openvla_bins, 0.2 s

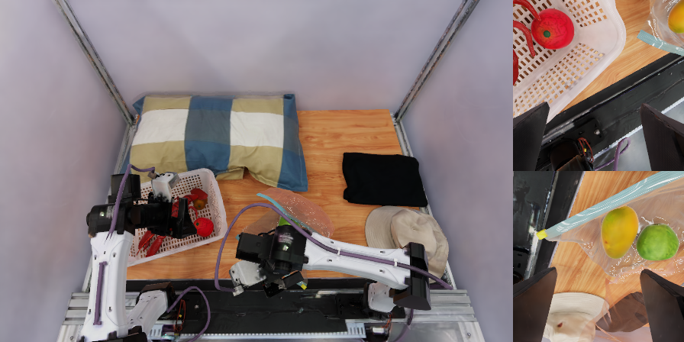R 71 246 791, -8 45 89, -43 -82 37, 80. L -205 151 804, 52 7 85, 85 7 -52, 83. Camera 985, -1 -50 -87

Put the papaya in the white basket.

130 128 134 125 129 119 224 128 129 128 127 128 128 231
